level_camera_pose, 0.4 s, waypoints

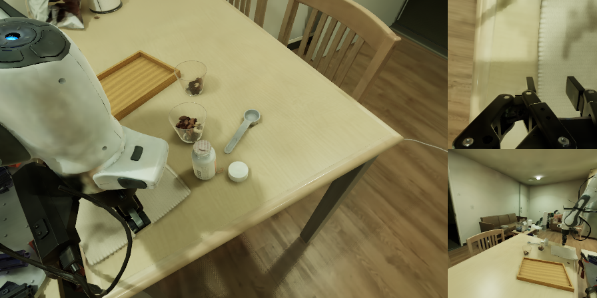R -166 451 195, -1 100 0, -64 -1 77, 40. Camera 502, -1 79 61, 100 1 0
R459613299499600500436499577040

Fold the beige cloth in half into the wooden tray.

R459622299500600500436500576040
